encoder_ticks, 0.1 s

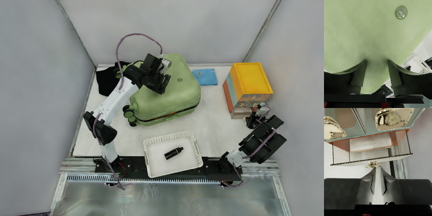R joints -52 87 31 10 -38 -29, 276 -503 37, 83 -5 -55, -9 -99 -5, 10. L joints -37 105 118 -65 -1 -3, 348 44 274, 50 -36 -79, -56 -83 2, 58. Camera -161 2 956, 49 3 -87, 1 -100 -3
1454,3033,2406,2167,1618,1723,10,1626,3241,3392,1304,2035,2019,58

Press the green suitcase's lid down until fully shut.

1476,3101,2369,2425,1534,1786,10,1630,3239,3387,1305,2026,2022,58
